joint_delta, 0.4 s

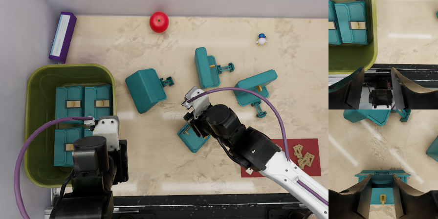R joints 46 116 99 -29 0 1, 368 78 151, 47 50 -73, 71 -71 -3, 34. L joints 2 76 87 -80 0 0, 240 313 257, 35 1 -93, 4 -100 0, 41. Camera 307 199 870, 12 -4 -99, -1 -100 4

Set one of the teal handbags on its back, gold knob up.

R512566637408674672466 L500500500500500500499
